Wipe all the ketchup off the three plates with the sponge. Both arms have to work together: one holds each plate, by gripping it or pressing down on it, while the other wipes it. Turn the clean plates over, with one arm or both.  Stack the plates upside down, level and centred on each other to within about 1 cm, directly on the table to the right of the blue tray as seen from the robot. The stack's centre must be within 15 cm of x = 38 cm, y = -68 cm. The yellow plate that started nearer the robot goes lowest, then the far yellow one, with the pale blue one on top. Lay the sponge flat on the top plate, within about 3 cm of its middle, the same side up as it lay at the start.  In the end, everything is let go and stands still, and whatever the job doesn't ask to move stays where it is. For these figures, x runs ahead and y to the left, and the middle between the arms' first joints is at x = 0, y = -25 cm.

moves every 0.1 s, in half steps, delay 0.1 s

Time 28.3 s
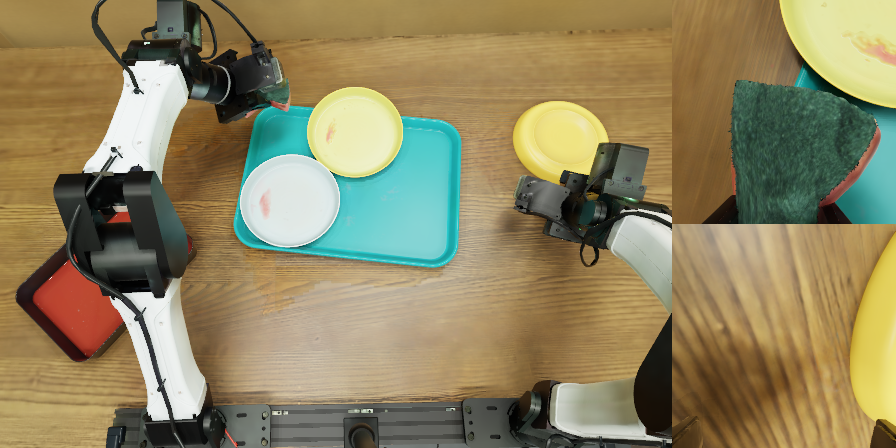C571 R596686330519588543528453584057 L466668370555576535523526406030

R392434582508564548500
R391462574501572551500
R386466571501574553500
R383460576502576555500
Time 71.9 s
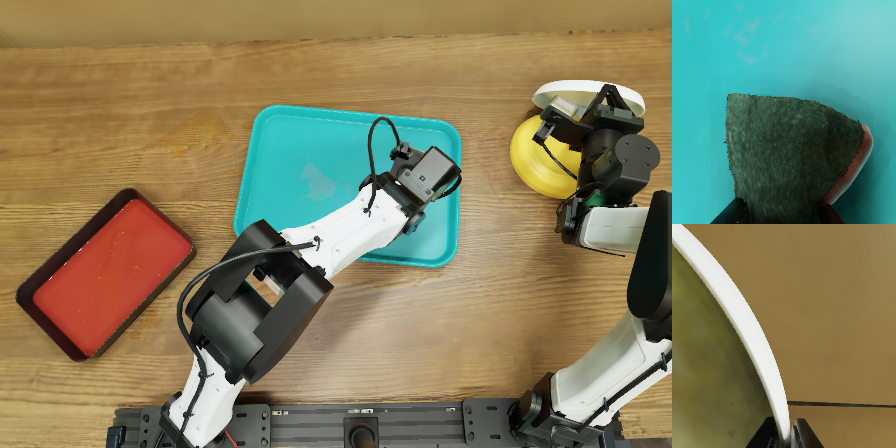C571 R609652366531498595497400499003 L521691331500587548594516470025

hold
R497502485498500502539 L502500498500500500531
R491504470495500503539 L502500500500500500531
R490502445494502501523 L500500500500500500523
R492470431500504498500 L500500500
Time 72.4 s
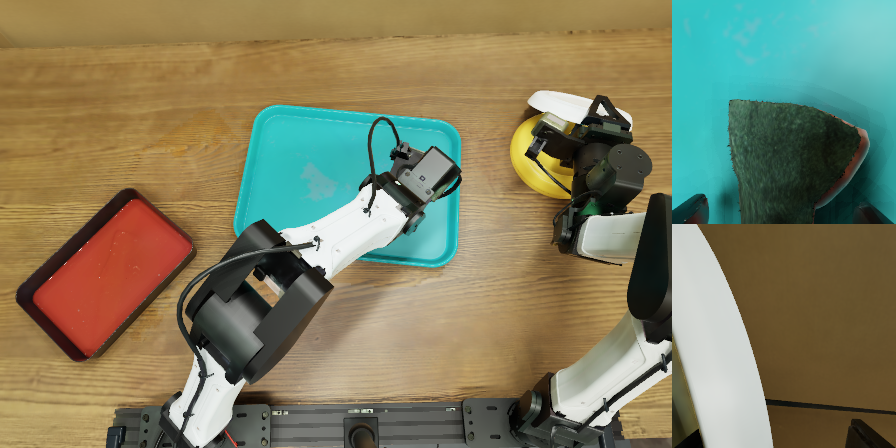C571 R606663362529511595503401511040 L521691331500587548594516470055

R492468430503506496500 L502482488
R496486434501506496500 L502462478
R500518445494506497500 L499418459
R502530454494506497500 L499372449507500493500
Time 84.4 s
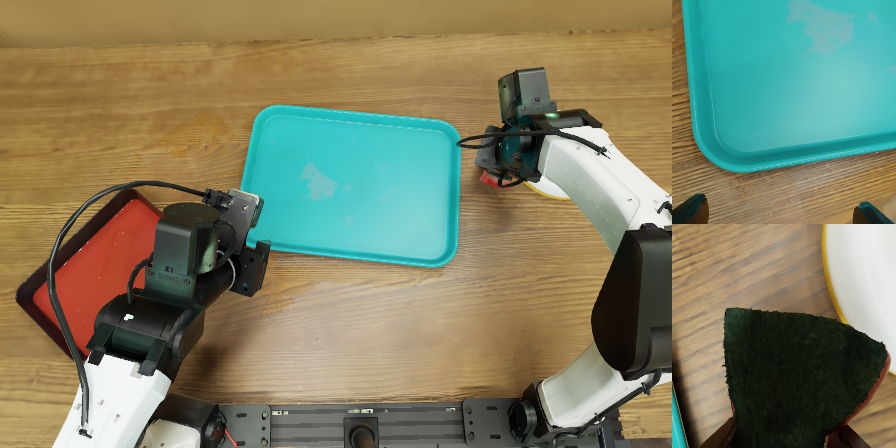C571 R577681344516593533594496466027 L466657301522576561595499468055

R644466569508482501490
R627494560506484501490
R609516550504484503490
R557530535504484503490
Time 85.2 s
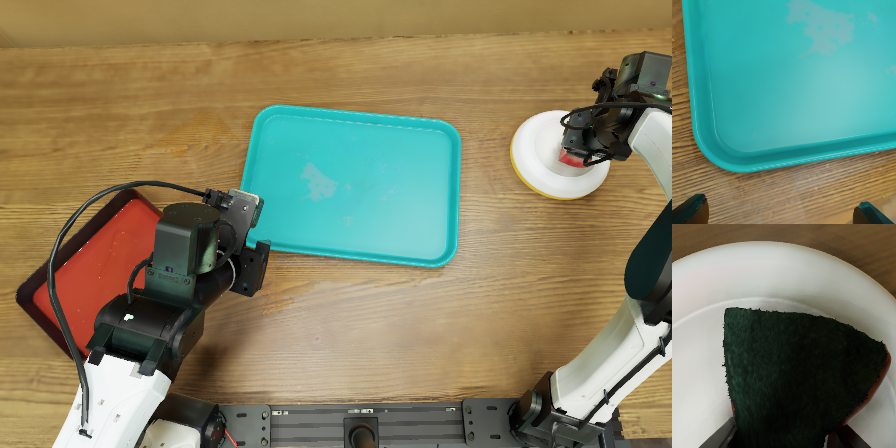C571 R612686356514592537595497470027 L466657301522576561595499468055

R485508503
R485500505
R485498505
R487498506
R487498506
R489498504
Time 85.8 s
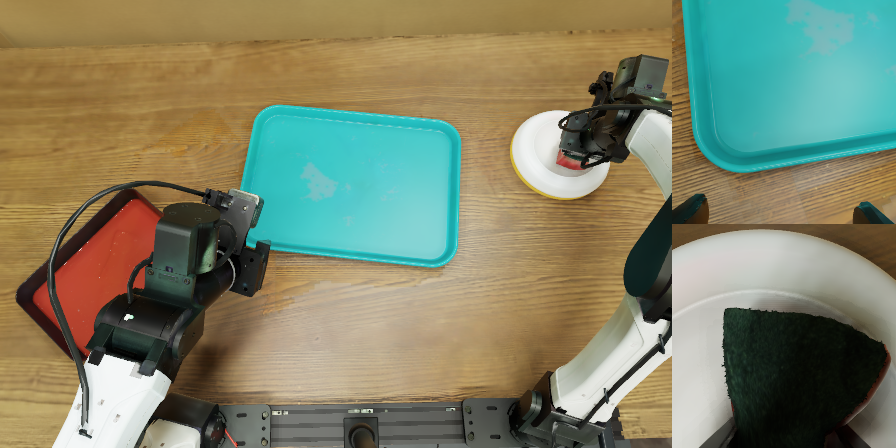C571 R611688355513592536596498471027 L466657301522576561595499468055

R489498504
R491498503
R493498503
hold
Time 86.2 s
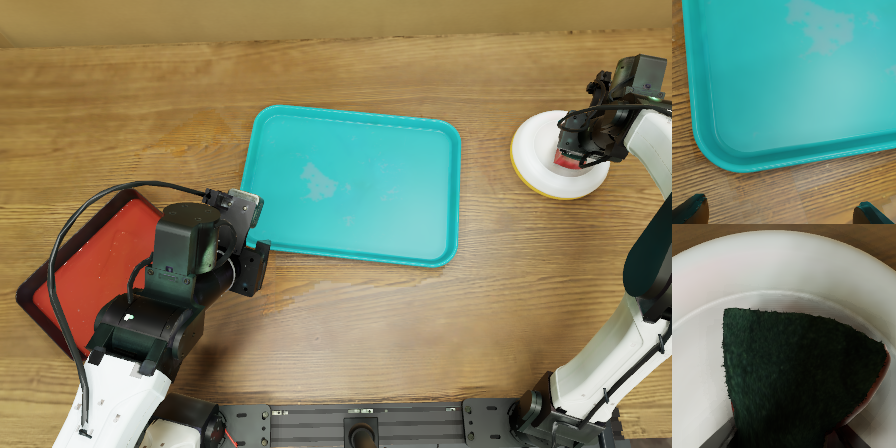C571 R610688356512592537596499472027 L466657301522576561595499468055

hold
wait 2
R502498500500500498531
R502498500500500498531
R502500500500500498523
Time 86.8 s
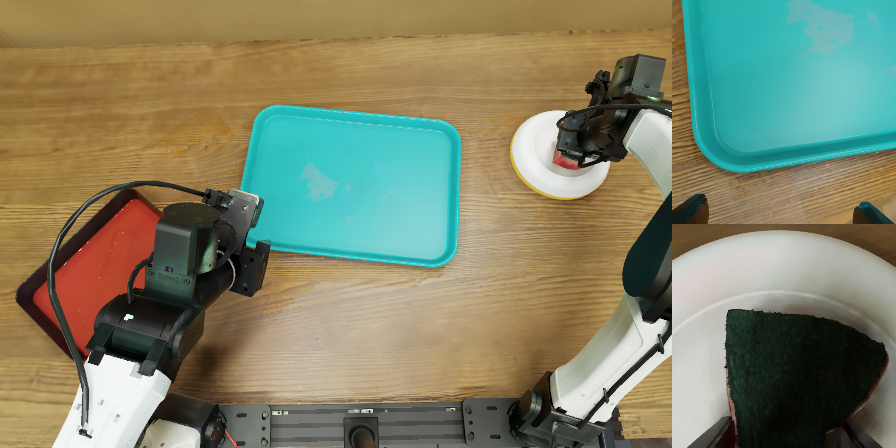C571 R610688356512592537596499472045 L466657301522576561595499468055

hold
hold
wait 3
R498482489
R495464483
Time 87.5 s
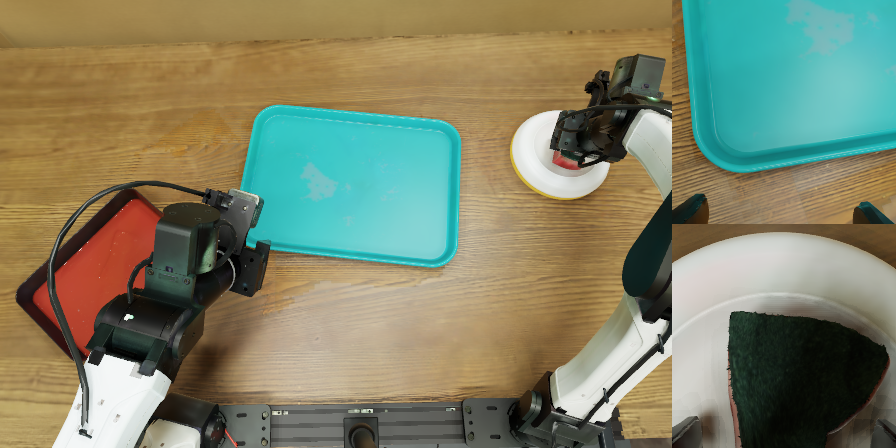C571 R609688356512592537596499473057 L466657301522576561595499468055

R487426457
R482384440
R476370418511500498500
R472382406513500498500
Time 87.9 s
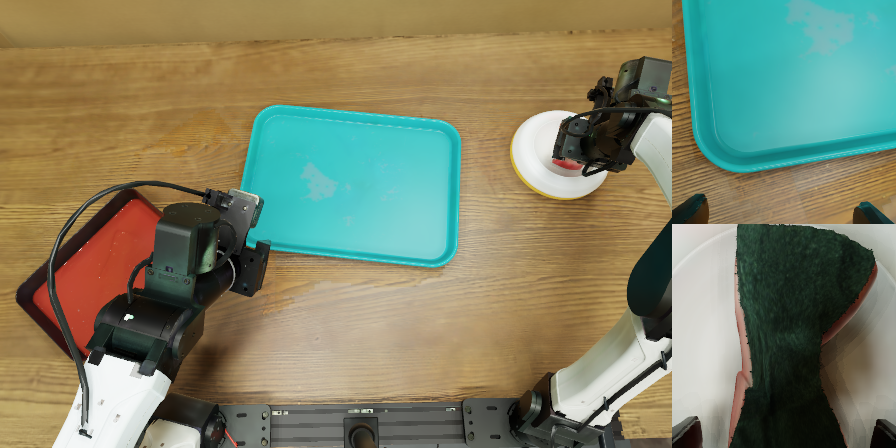C571 R607681348511594533596499473057 L466657301522576561595499468055

R474422408506500499500
R479452427
R489474459
R494482477
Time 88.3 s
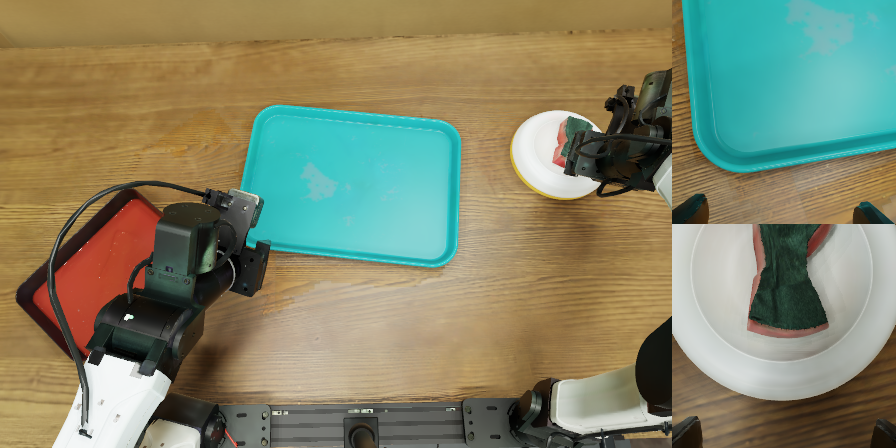C571 R603669335512592537596498472057 L466657301522576561595499468055

R498484489
R497484491
R499482492
R499482492
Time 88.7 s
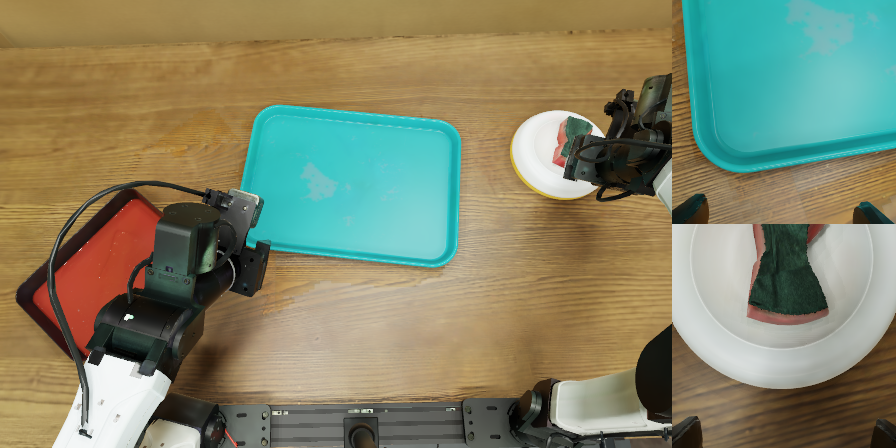C571 R603669333512593536596498472057 L466657301522576561595499468055

R499484496
R500490498
hold
hold
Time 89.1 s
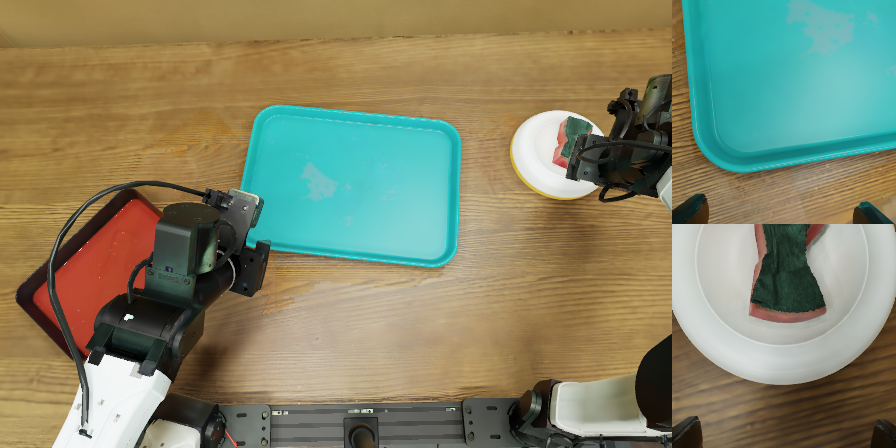C571 R603667333512592537596498472057 L466657301522576561595499468055

hold
hold
hold
hold
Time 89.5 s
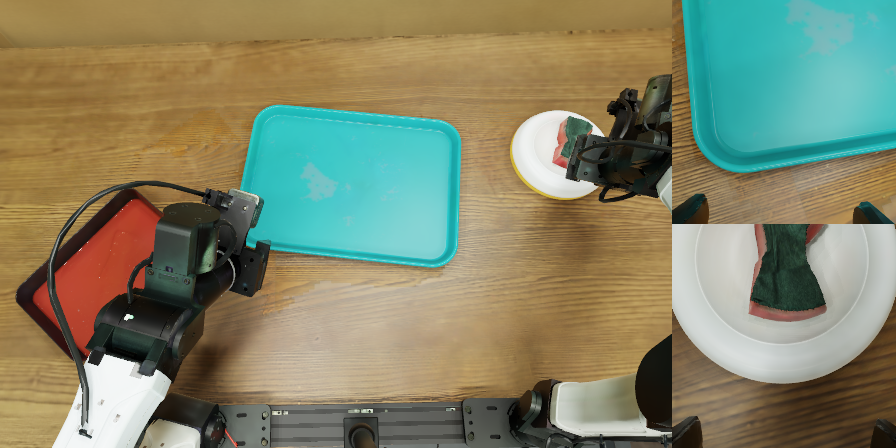C571 R603667333512592537596498472057 L466657301522576561595499468055

hold
hold
hold
hold
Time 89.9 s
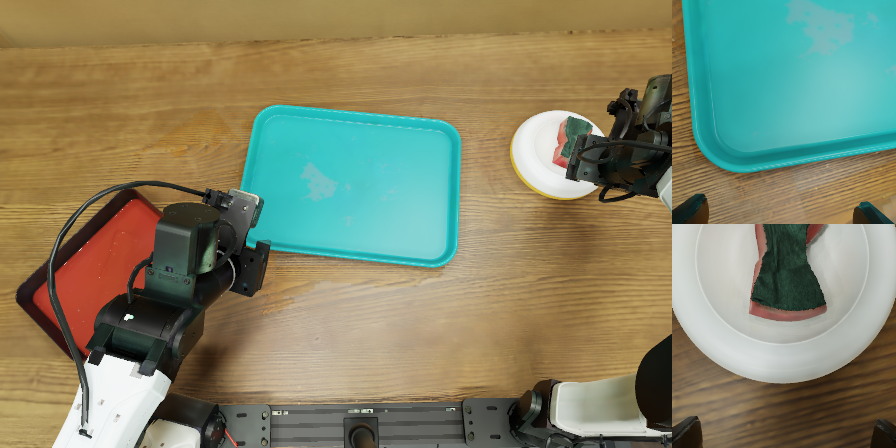C571 R603667333512592537596498472057 L466657301522576561595499468055

hold
hold
hold
hold
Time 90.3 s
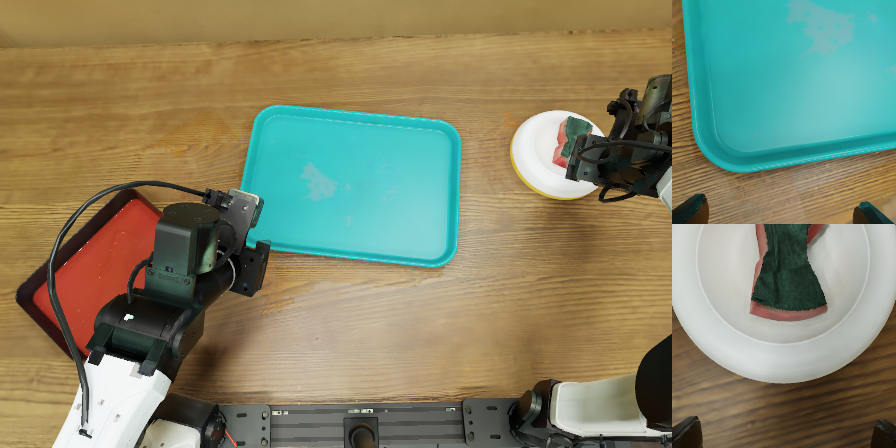C571 R603667333512592537596498473057 L466657301522576561595499468055

done
